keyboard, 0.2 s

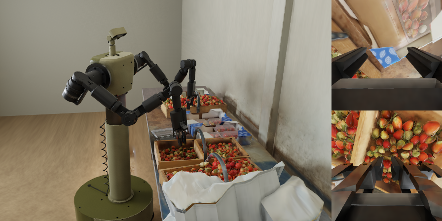R 95 751 1521, 14 99 1, -81 12 -57, 15. L 183 739 2092, -4 100 1, -34 0 -94, 78. Camera 857, 0 34 94, 100 0 0

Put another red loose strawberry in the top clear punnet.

R> a10 r10 w24 x1
